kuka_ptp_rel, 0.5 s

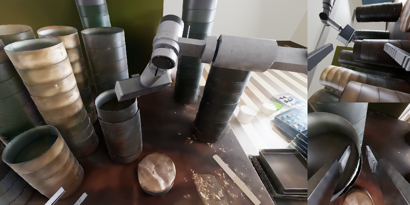R joints 20 102 -4 -63 77 65 57, 605 53 289, 61 29 -74, 42 -91 0, 29. L joints -20 -73 117 -133 30 -42 82, 285 197 210, 73 -62 29, 22 -18 -96, 92. Torso joints 532. Base. Head -4 39. Camera 135 -5 634, 78 -3 -63, -3 -100 1

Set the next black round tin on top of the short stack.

R: PTP_REL {A1 7.00, A2 -5.06, A3 3.37, A4 -6.14, A5 4.60, A6 5.15, A7 1.44}
R: GRIP(29.6)
SET_base({forward 0.0, left 0.0, turn_left 0.10})
